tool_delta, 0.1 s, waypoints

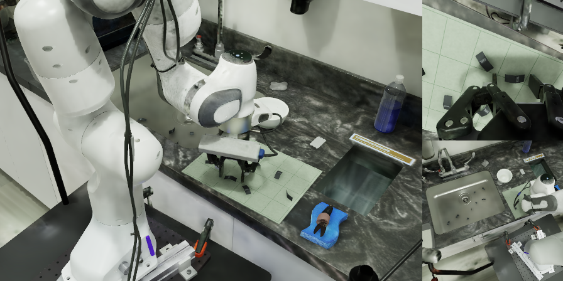R 61 811 853, 0 100 -1, -96 0 29, 55. Camera 830, 1 63 78, 100 -1 0

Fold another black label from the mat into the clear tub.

R501504502500499499499
